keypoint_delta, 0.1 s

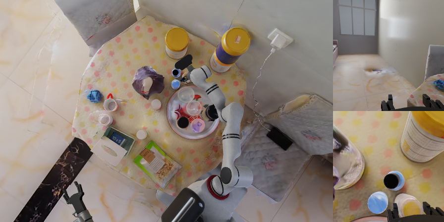R 103 1434 318, -14 97 19, 80 0 60, 54. L -491 1321 -276, -54 28 79, 82 -5 58, 63. Camera 1534, -1 100 8, 100 1 0

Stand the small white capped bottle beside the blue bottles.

R501491498497501497504501502
